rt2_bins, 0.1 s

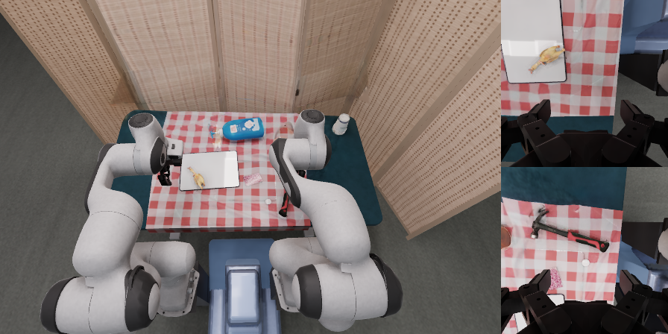R 338 -251 312, 1 0 -100, -100 -2 -1, 85. L 332 247 315, 1 -1 -100, -100 -1 -1, 85. Camera -198 -43 1251, 51 -2 -86, -3 -100 1

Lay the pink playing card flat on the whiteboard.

0 128 128 128 128 128 128 0 130 124 125 128 128 128 0
